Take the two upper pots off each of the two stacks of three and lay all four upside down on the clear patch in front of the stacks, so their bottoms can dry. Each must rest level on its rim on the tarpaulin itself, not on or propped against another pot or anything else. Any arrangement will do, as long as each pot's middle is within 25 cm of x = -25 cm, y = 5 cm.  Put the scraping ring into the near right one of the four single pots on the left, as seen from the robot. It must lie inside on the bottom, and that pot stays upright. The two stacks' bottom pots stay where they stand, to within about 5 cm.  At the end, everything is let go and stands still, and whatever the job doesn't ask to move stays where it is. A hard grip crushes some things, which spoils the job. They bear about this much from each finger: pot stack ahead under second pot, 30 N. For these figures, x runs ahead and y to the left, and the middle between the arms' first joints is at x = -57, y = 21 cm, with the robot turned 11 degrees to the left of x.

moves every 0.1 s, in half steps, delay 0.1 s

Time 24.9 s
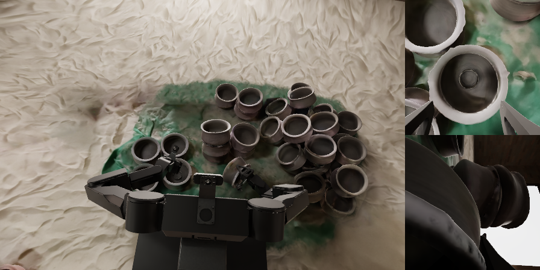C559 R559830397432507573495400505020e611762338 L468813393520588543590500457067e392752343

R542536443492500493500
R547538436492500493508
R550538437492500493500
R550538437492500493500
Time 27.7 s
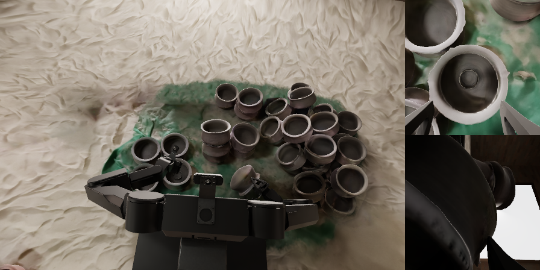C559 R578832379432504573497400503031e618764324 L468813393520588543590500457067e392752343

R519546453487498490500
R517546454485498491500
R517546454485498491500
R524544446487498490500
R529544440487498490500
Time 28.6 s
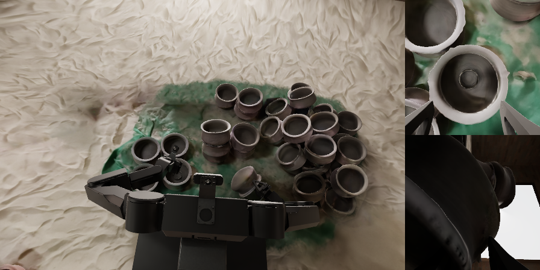C559 R580833376432505573497400503033e618764322 L468813393520588543590500457067e392752343

R546540435488498491500
R545540437490498490508
R541542438490500490500e501516456
R538542441491498492500e497518454
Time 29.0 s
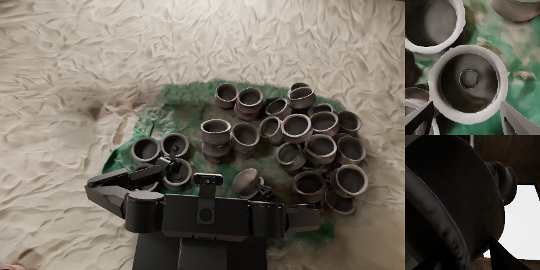C559 R586835370431507572495400505036e619765318 L468813393520588543590500457067e392752343

R539542445492500493500
R536538455492502493508
R522534463495500494500
R518532464492500493500
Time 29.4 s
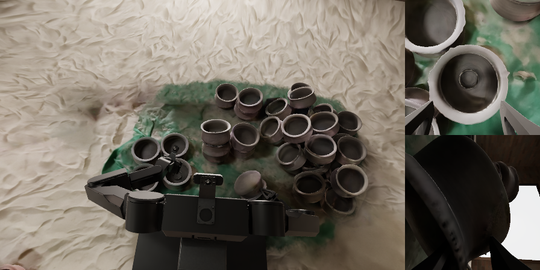C559 R591838365431508572495400505037e618768313 L468813393520588543590500457067e392752343

R518532461491500492500
R515530461492498493500
R512528463495498496500
R511526469
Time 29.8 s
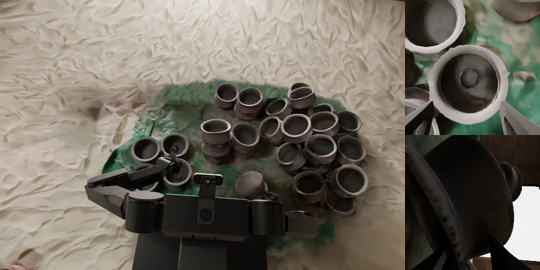C559 R593840362431510572493400507037e618769311 L468813393520588543590500457067e392752343

R509524473495502496500
R506520478495502496500e494510479
R501518479e497508482
R501514482
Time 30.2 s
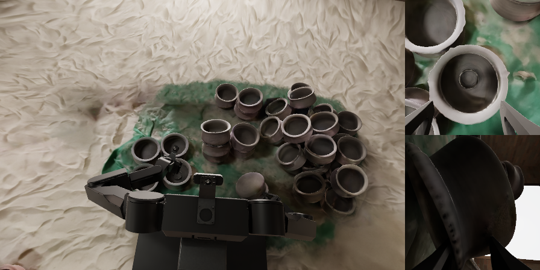C559 R595842360432511572492401508037e617771309 L468813393520588543590500457067e392752343

R499514483
R498514481
R497514482
R498512484
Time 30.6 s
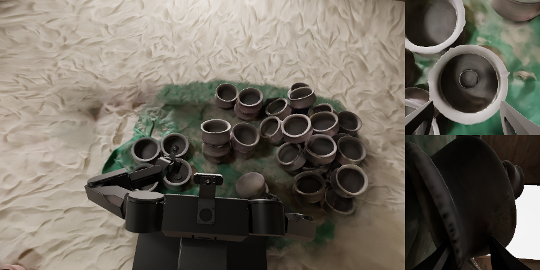C559 R595842360432511573492401508036e616771309 L468813393520588543590500457067e392752343

R495508491
R492506493
R494504495
R495504496
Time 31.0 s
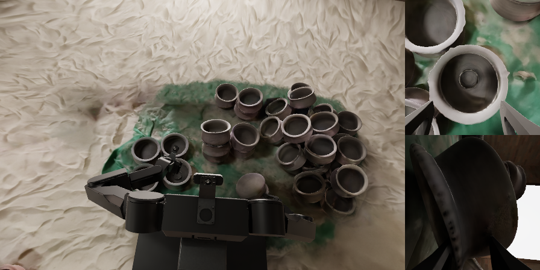C559 R596843359432512573491401508037e616771308 L468813393520588543590500457067e392752343

R498504494498498501540
R502506493498498501540
R512504499500502500540
R521500504500504500531
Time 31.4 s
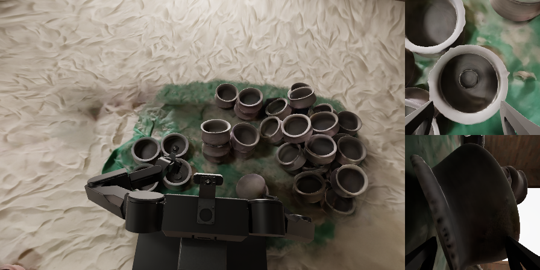C559 R594845356430513570492401511075e615772308 L468813393520588543590500457067e392752343

R521498504501504502519
R520500503503504500508
R522498503
R526496508503506498500
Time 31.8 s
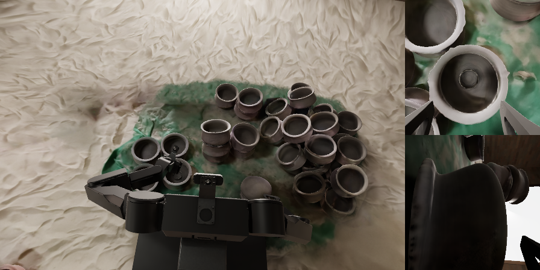C559 R595846355430512570494401512099e613774307 L468813393520588543590500457067e392752343

R528496506500506497500
R527496502
R536496508485514519500
R547498515469526542500
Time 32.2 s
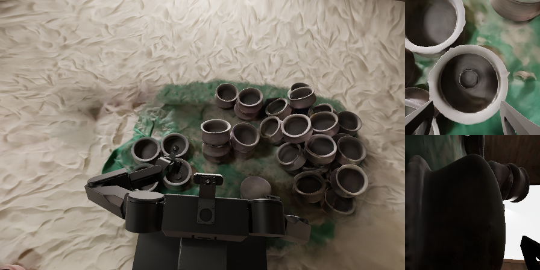C559 R596847355430512570495401513100e612775307 L468813393520588543590500457067e392752343

R543494513467528548500
R545494516465530550500
R545502516458524547500
R541512517454516545500e530472497
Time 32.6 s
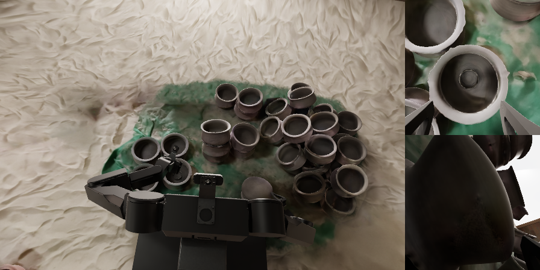C559 R604851357443514581540418542100e616772304 L468813393520588543590500457067e392752343

R537516522454510535500e523476510
R542520528455510527500
R536524530452504517500
R542524538454504505500
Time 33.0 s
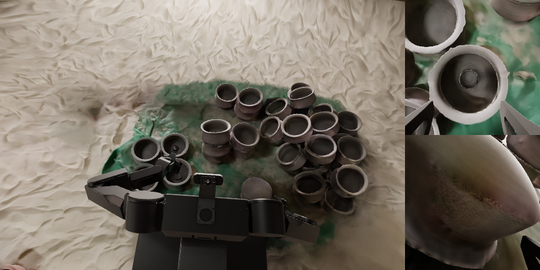C559 R606861355443532576562457565100e619769306 L468813393520588543590500457067e392752343

R539516538462502499500
R535516536465500491500
R525500523482500496500
R521486514497500502500
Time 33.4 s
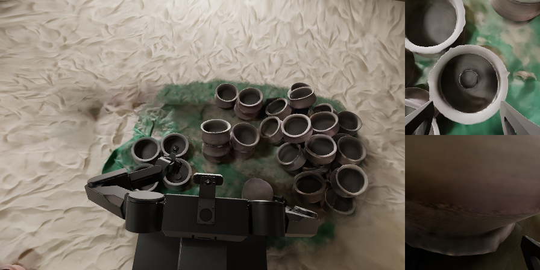C559 R609868355442554562564482575100e620767313 L468813393520588543590500457067e392752343

R518488497496498508500
R522494486492498509500
R519496488490498507500
R509498495489498506500
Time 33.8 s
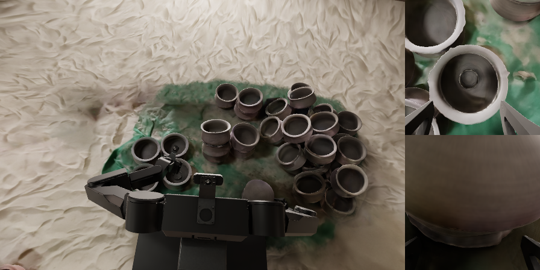C559 R610868350437553557564493577100e619767314 L468813393520588543590500457067e392752343

R508496501494498505500
R511496504497498502500
R513496513
R515492519
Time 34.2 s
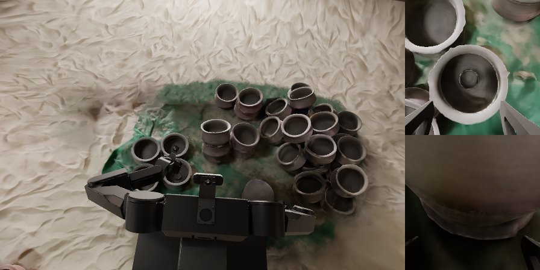C559 R609869346433553552563502578100e617768315 L468813393520588543590500457067e392752343

R514490522
R514490522
R515492519
R512492519
